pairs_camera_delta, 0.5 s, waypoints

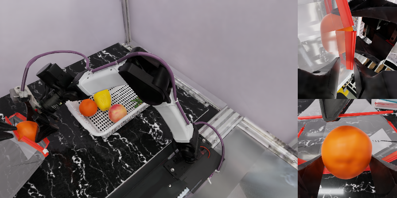R -384 104 631, -71 68 -17, -66 -56 49, 77. L -413 95 563, 53 2 85, 45 -85 -26, 25. Camera 698, 0 -64 -77

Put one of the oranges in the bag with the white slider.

R: position x=-10 y=+23 z=+2 rotation rx=-0.3 ry=-0.7 rz=+0.5 grip=-16 | L: position x=-1 y=+0 z=+0 rotation rx=+0.0 ry=-0.1 rz=+0.1 grip=-25
